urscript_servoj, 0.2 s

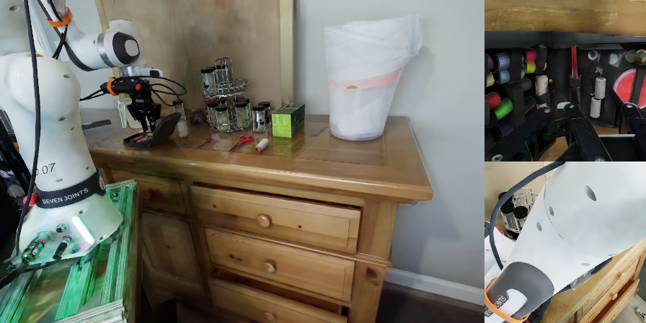R joints 36 -4 31 -151 3 147 15, 166 387 57, -1 0 -100, -76 65 1, 32. Camera 219 -593 335, 25 86 -44, 94 -33 -10
servoj([0.6202, -0.0671, 0.5495, -2.6374, 0.0555, 2.5609, 0.2644])
rq_move(162)

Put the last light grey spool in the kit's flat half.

servoj([0.6227, -0.3731, 0.4227, -2.6466, 0.1699, 2.2869, 0.0396])
rq_move(164)
